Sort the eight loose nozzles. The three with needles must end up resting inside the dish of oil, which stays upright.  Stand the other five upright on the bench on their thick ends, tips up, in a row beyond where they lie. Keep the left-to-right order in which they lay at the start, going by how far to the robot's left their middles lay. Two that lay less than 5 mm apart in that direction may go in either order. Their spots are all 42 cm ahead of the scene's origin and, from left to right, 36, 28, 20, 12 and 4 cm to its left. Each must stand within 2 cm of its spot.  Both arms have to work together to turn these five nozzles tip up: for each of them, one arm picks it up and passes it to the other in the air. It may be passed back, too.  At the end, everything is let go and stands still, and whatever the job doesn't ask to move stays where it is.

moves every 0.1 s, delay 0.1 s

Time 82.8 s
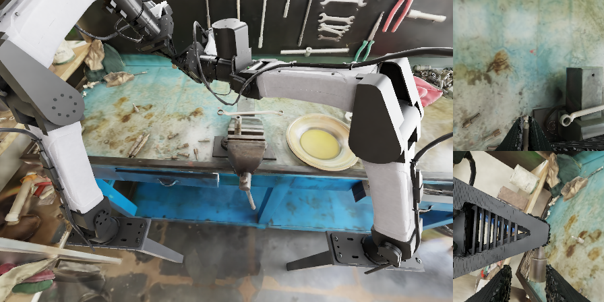C556 R461572378414515548536586537028 L460573386534588534594468490006

L500493498
L500498500
L501502502
L501504501
L501504501
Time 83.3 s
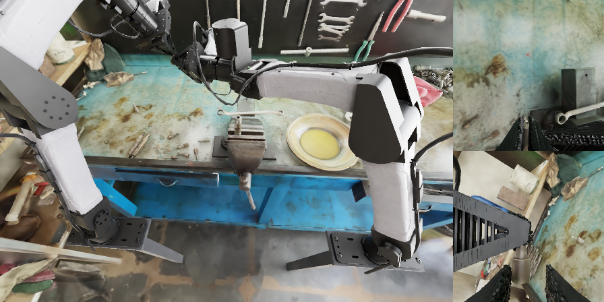C556 R461572378414515548536586537028 L460570385535586537594467488006

L501504501
L500504501
L500504501
L500504501
L500503501
L500503501
L500503501
L500503501
L500503501
L500503501
L500503501
L500503501
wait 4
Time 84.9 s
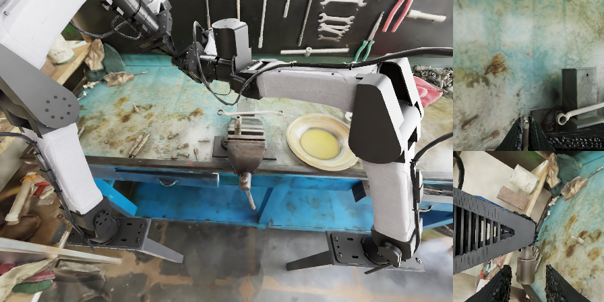C556 R461572378414515548536586537028 L461571385535587536594468488006

L503499499500501500495
L506500499500502500495
L506500499
L504499499
L502496499
L501496499
L501496499
